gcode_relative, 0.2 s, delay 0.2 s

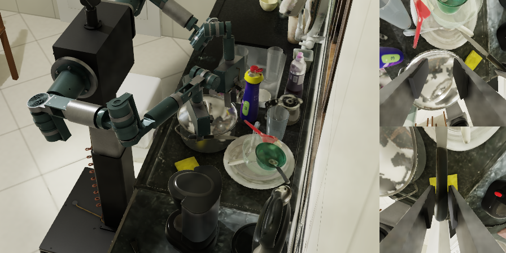R 484 -155 173, 5 2 -100, 52 -85 0, 17. L 558 11 212, 13 -21 -97, -27 -95 17, 35. Base. Head 0 52. Camera 822 -1441 1510, -20 69 -70, 96 28 0

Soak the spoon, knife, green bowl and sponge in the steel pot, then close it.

T1 G91 G1 X0.0 Y0.0 Z0.0 A0.0 B0.0 C0.0 S0.0
T2 G91 G1 X-10.9 Y2.6 Z-5.0 A1.8 B1.1 C-5.5 S40.9
